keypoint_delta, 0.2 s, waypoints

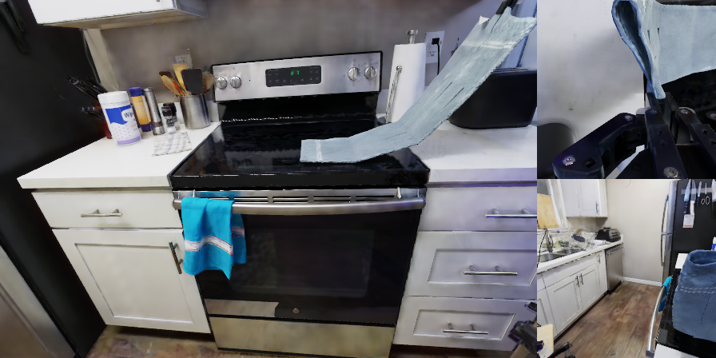R 584 -40 754, -33 94 6, -93 -34 17, 9. Camera 325, -3 45 89, 100 8 0

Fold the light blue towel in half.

R498499499492496502508502499
